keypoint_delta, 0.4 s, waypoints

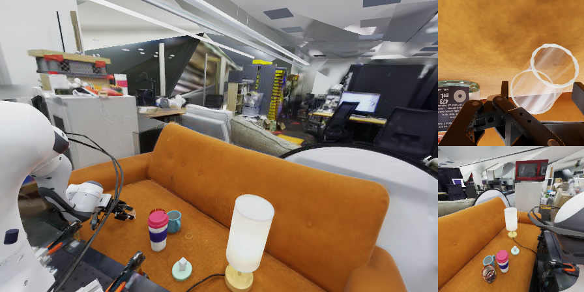R -453 754 845, 67 65 36, -48 1 88, 72. Camera 799, 2 34 94, 100 -7 0

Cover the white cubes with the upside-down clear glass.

R504508506501498475515498492
